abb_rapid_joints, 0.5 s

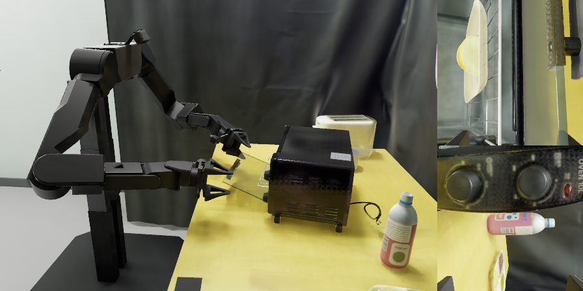R joints 5 48 21 -106 40 -4 22, 432 -327 129, 99 5 -12, 12 -8 99, 64. L joints 26 -25 -46 96 -42 -25 -3, 474 8 100, 65 -70 -30, -36 7 -93, 50. Camera 504 -1269 589, -10 93 -34, 99 10 0
T_ROB_R: MoveAbsJ [4.6,48.4,20.8,-105.7,40.4,-4.0,22.3], vmax, fine, tool0;
T_ROB_R: g_MoveTo 64.4;
T_ROB_L: MoveAbsJ [25.9,-24.6,-45.8,96.3,-41.9,-24.9,-2.8], vmax, fine, tool0;
T_ROB_L: g_MoveTo 50.0;

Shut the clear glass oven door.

T_ROB_R: MoveAbsJ [1.7,45.6,20.8,-103.8,42.8,-3.8,24.4], vmax, fine, tool0;
T_ROB_R: g_MoveTo 65.1;
T_ROB_L: MoveAbsJ [36.0,-20.8,-44.6,90.9,-45.2,-21.3,1.0], vmax, fine, tool0;
T_ROB_L: g_MoveTo 49.7;
